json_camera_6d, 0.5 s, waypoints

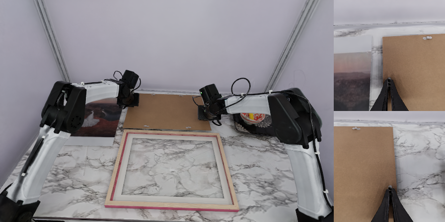R 190 20 918, -1 15 99, 100 2 1, 7. L -187 -42 971, -2 18 98, 100 6 1, 7. Camera 640, 4 -76 -65
{"right": {"position": [0.190, 0.020, 0.918], "rotation": [0.022, -0.988, 0.152, 1.000, 0.024, 0.012], "gripper": 0.007}, "left": {"position": [-0.187, -0.042, 0.971], "rotation": [0.059, -0.981, 0.185, 0.998, 0.061, 0.008], "gripper": 0.007}}

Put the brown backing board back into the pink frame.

{"right": {"position": [0.191, -0.008, 0.900], "rotation": [0.032, -0.994, 0.105, 0.999, 0.034, 0.020], "gripper": 0.000}, "left": {"position": [-0.188, -0.075, 0.955], "rotation": [0.043, -0.994, 0.101, 0.999, 0.046, 0.024], "gripper": 0.000}}
